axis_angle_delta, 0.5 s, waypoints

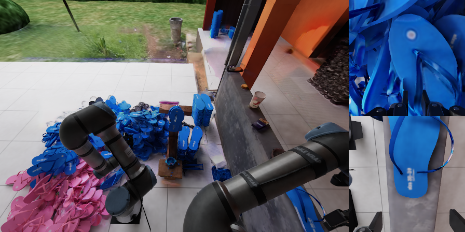R -94 -565 635, -25 -1 -97, 2 -100 1, 88. L 514 375 151, 64 -9 -77, -77 -15 -62, 21. Camera -112 -6 1205, 65 -1 -76, 1 -100 2

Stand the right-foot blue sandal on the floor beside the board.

right position: 0.1 0.0 0.3; rotation: 0.62 -0.78 0.05 0.2
left position: 0.1 0.0 -0.2; rotation: -1.00 0.01 0.06 0.2; gripper: 0.0
